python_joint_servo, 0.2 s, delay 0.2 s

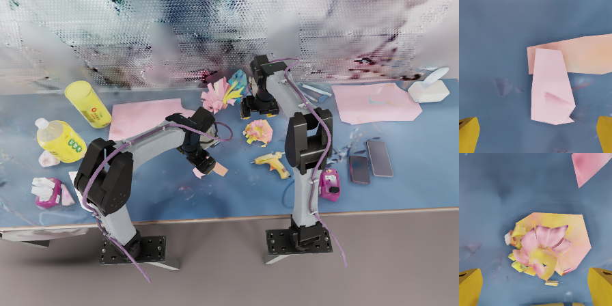R joints 13 123 111 -69 -2 7, 439 -168 107, 14 7 -99, 10 -99 -6, 75. L joints -37 105 75 -53 0 10, 287 56 56, 9 -7 -99, -72 -69 -2, 84. Camera -115 -34 851, 47 -3 -88, -5 -100 0
right.servo_j([0.220, 2.145, 1.931, -1.203, -0.043, 0.121])
right.gripper.move(0.075)
left.servo_j([-0.640, 1.839, 1.302, -0.918, -0.002, 0.169])
left.gripper.move(0.084)

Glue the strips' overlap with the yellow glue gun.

right.servo_j([0.217, 2.178, 1.929, -1.220, -0.002, 0.142])
right.gripper.move(0.076)
left.gripper.move(0.085)
